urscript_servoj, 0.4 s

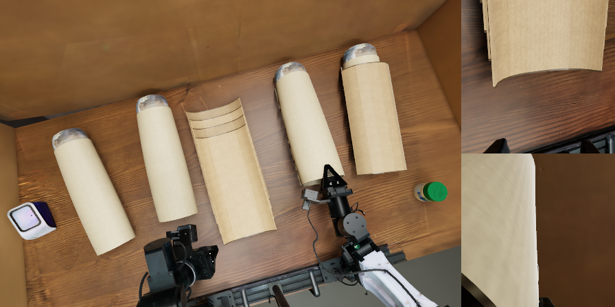R joints 13 60 8 41 19 -87, 322 -232 174, 98 -11 -15, 14 -3 99, 6. L joints 0 67 71 -82 29 -5, 201 165 242, 17 -49 -86, 0 -87 49, 30. Camera 313 70 1034, 15 -4 -99, -28 -96 0
servoj([0.2248, 1.0387, 0.1374, 0.7107, 0.3359, -1.5128]) # right
rq_move(240) # right
servoj([-0.0076, 1.1731, 1.2389, -1.4338, 0.5084, -0.0865]) # left
rq_move(181) # left

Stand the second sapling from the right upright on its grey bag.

servoj([0.2128, 1.0305, 0.1813, 0.6754, 0.2965, -1.5483]) # right
rq_move(255) # right
rq_move(180) # left
